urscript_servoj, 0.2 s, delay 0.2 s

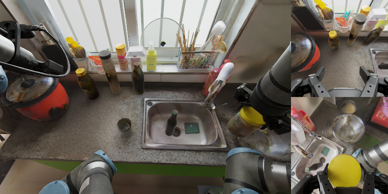R joints -25 -46 -105 -130 74 126, 231 -313 390, 17 -31 -93, -87 -50 1, 71. L joints -45 -55 -110 -84 71 40, 381 375 414, 49 -1 -87, 1 -100 2, 88. Camera 21 -3 747, 61 4 -79, 4 -100 -2
servoj([-0.4370, -0.8059, -1.8353, -2.2662, 1.2843, 2.2051]) # right
rq_move(47) # right
servoj([-0.7901, -0.9525, -1.9247, -1.4737, 1.2399, 0.6994]) # left
rq_move(0) # left

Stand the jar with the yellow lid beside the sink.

servoj([-0.5245, -1.0150, -1.7961, -2.0567, 1.2758, 2.0849]) # right
rq_move(164) # right
